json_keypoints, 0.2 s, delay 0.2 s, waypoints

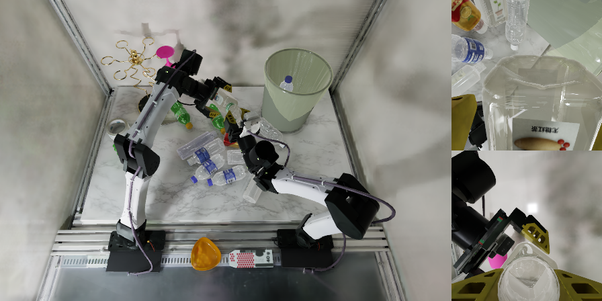R 341 -47 332, 92 32 24, 35 -93 -9, 34. L 431 -10 277, 15 -74 -66, 55 -49 67, 83. Camera -166 -6 965, 50 -1 -87, -1 -100 1
{"right": {"points": [230.5, -85.9, 303.3, 331.1, -21.9, 333.9, 350.1, -72.8, 329.3]}, "left": {"points": [413.0, 78.4, 356.5, 459.5, -35.2, 311.8, 402.2, 15.7, 242.4]}}

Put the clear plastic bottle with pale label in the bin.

{"right": {"points": [235.7, -100.2, 301.9, 340.0, -38.2, 313.6, 355.3, -78.6, 311.0]}, "left": {"points": [402.3, 129.2, 382.7, 448.8, 15.2, 338.9, 391.7, 66.2, 268.6]}}
